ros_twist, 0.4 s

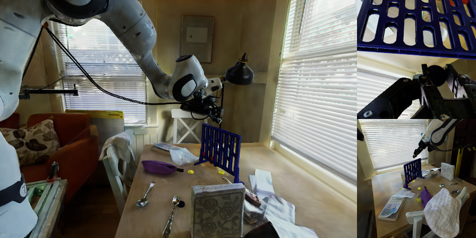R 758 162 295, 61 18 -77, -28 96 0, 29. Camera 271 -519 484, 38 90 -22, 92 -39 1

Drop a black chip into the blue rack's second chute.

twist: {linear: {x: 0.028, y: 0.004, z: -0.025}, angular: {x: 0.02, y: -0.13, z: -0.17}}
gripper: {position: 0.000}
